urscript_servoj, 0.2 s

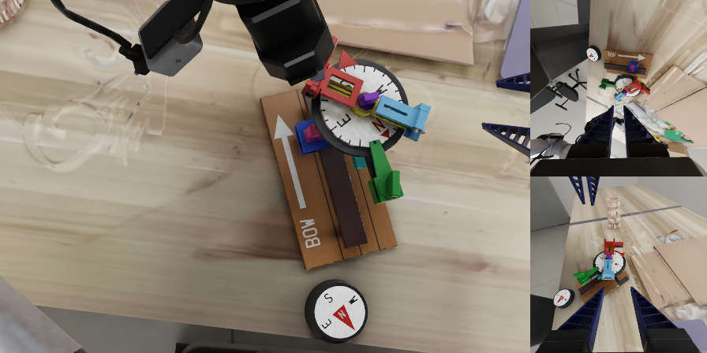R joints -26 -71 28 -124 -96 44 -125, 337 -78 235, 22 80 -56, 96 -29 -3, 49. L joints -69 73 -46 -105 115 84 -74, 327 132 304, -18 -40 -90, 88 33 -33, 20. Camera 126 220 847, 17 -10 -98, 9 -99 12
servoj([-0.4535, -1.2355, 0.4972, -2.1671, -1.6792, 0.7658, -2.1895]) # right
rq_move(134) # right
servoj([-1.2110, 1.2779, -0.8008, -1.8239, 2.0154, 1.4667, -1.2856]) # left
rq_move(206) # left

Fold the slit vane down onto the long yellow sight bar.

halt
